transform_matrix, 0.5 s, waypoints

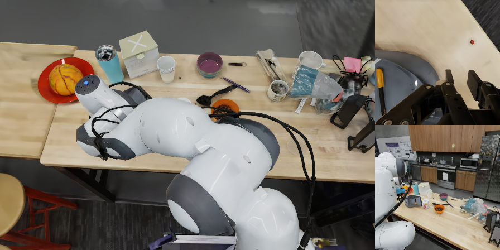R 429 427 119, 0 -4 -100, -69 72 -3, 27. Camera 24 171 1027, 45 1 -90, -1 -100 -1
matrix: -0.721 -0.693 -0.002 0.429 -0.693 0.720 -0.037 0.427 0.028 -0.025 -0.999 0.119; gripper: 0.027

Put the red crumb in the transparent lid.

matrix: -0.730 -0.683 0.000 0.378 -0.683 0.730 0.000 0.432 0.000 0.000 -1.000 0.065
